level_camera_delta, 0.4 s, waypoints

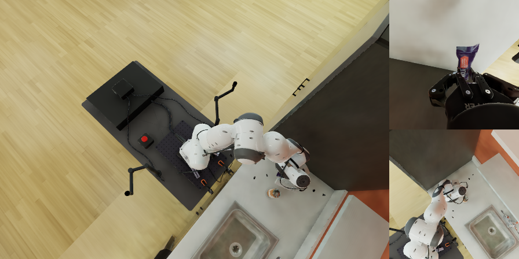R 596 1296 203, 16 92 36, -92 1 39, 31. Camera 1423, 0 94 34, 100 0 0

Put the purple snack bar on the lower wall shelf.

R478353471502557499469
